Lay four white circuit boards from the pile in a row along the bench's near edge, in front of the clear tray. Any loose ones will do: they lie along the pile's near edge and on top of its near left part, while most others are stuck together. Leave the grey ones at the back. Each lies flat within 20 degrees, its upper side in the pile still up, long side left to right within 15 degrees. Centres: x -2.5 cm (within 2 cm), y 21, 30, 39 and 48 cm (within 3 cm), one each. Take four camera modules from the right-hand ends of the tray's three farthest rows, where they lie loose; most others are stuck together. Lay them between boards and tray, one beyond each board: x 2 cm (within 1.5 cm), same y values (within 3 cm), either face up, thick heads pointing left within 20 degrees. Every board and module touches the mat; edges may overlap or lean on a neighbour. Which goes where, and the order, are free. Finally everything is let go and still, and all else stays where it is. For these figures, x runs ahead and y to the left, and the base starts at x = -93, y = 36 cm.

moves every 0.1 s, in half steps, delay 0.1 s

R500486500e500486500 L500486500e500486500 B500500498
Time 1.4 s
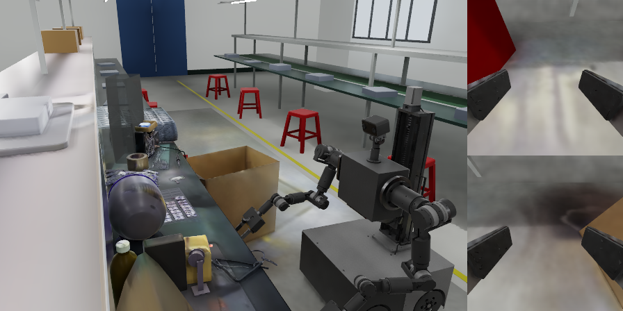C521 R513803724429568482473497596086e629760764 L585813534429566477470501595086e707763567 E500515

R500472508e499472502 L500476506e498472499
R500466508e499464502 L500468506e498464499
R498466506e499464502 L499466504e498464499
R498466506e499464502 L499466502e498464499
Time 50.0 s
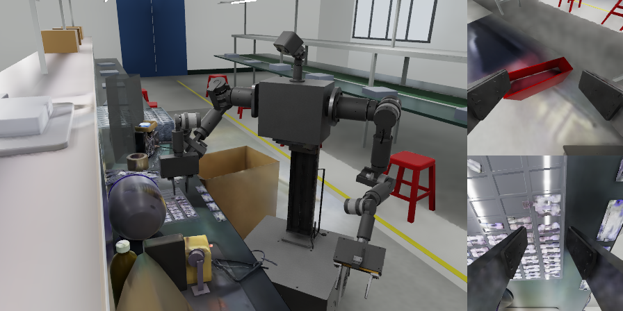C521 R446675602500600499595501531046e447634659 L597713491463566435413501550086e664664598 E457549

R496498501
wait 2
B504495500
B507492501
B511488501
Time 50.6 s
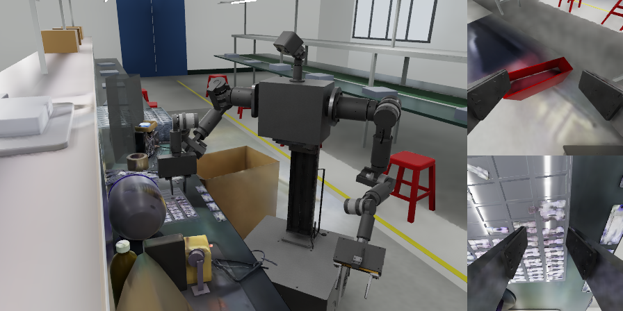C521 R445675603500600500595500530046e446634659 L597713491463566435413501550086e663664598 E457549

B512486502
B512485502
B512485502
B512485502
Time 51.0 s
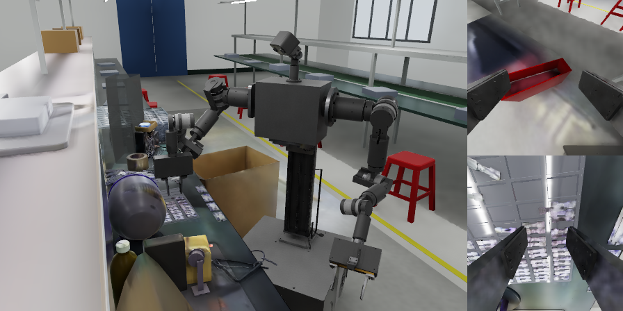C521 R440675602500600500595500530046e441634658 L592713490463566435413501550086e659664597 E457549

B512485502
B512485502
B512485502
B512486502
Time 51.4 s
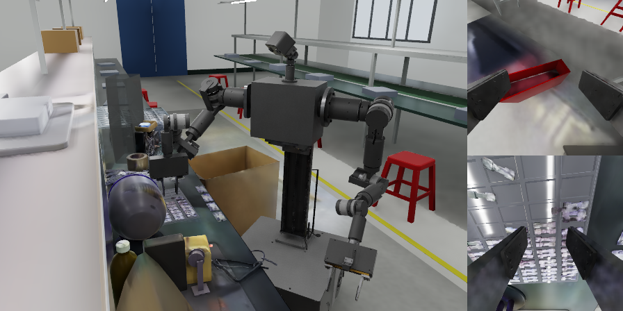C521 R436675600500600500595500531046e437634657 L588713489463566434413501549086e654664596 E457549

B512486502
B512486502
B512485502
B512485502
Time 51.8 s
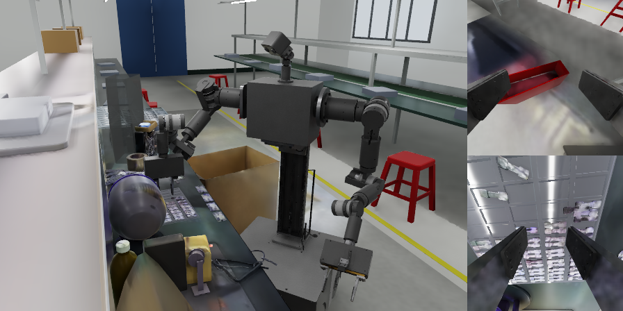C521 R431675598500600500595500531046e432634655 L584713488464566434413501549086e650664595 E457549

B512485502
B512485502
B512485502
B511485502
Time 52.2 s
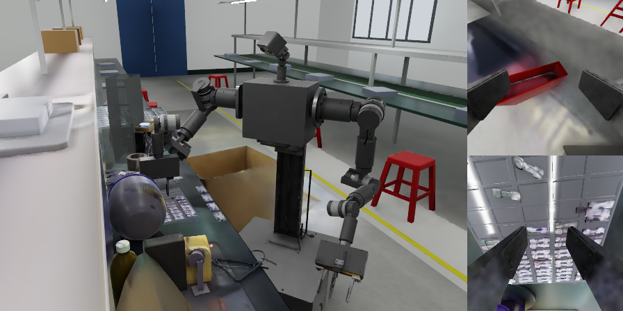C521 R427675597500600500595500531046e427634654 L580713487464566434413501549086e645664595 E457549

B511485502
B511485503
B512485502
B509489502
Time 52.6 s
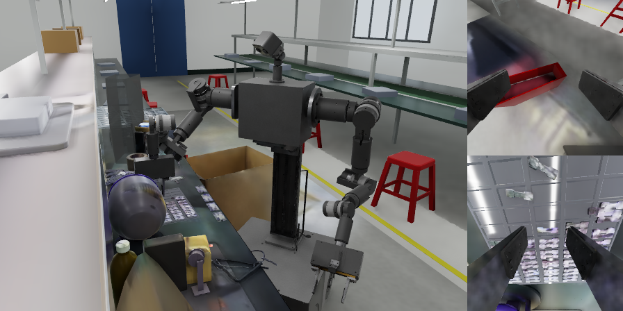C521 R423675596500600500595500532046e424634652 L577713486464566434412501548086e642664594 E457549

B506493501
hold
hold
hold
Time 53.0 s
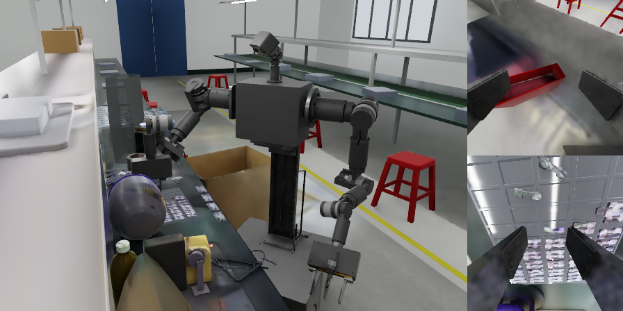C521 R421675595500600500595500532046e421635652 L575713486464566434412501548086e639664594 E457549

hold
R497500516500508500500
R494500532500514500500
R486502556500526500500
R479502577500538500500
R480506578500540500500
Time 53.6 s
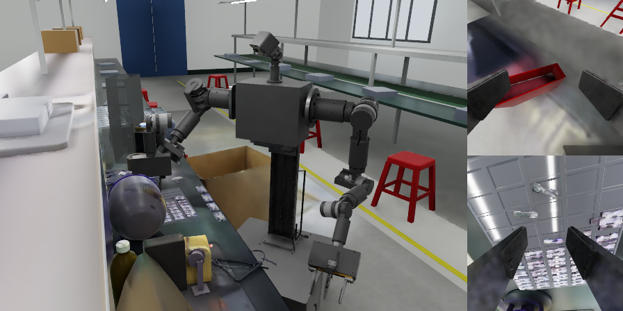C521 R419675603500600499599500517046e420638657 L575713486464566434412501548086e639664594 E457549

R482510572500540500500
R490520543500522500500
R497528514
R502522501e492500518
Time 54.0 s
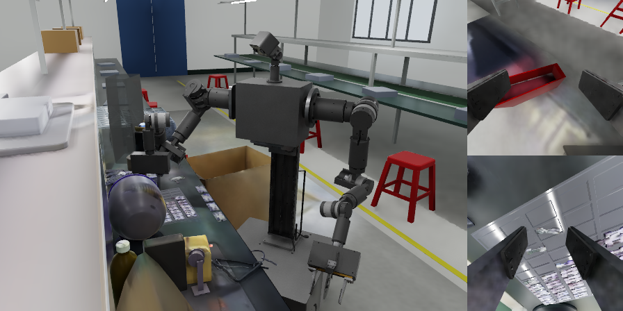C521 R416679615500600499600500495046e420644667 L575713486464566434412501548086e639664594 E457549

R501512498e489494513
R499508497
R501506498
hold
